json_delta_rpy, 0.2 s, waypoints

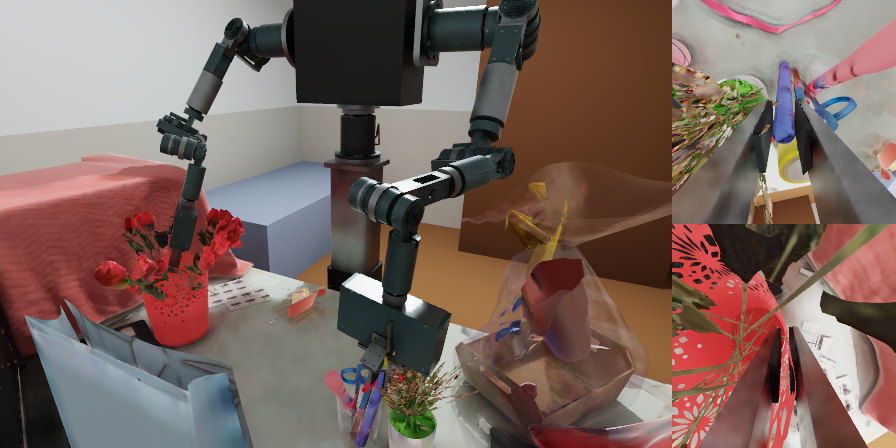R 529 -246 142, 29 -17 -94, -64 -77 -6, 5. L 614 343 132, -6 -12 -99, -7 -99 12, 16. Base. Head 0 58. Camera 1079 535 569, -81 -48 -34, -51 86 0

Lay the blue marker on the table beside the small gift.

{"right": {"position": {"x": -0.2, "y": -0.1, "z": 0.1}, "grip": 0.00}, "left": {"position": {"x": -2.1, "y": -1.8, "z": 13.7}, "rotation": {"roll": 0.1, "pitch": 0.2, "yaw": 0.0}, "grip": 0.17}, "base": {"forward": -0.2, "left": 0.1, "turn_left": 0.0}, "head": {"pan": 0.0, "tilt": -0.1}}
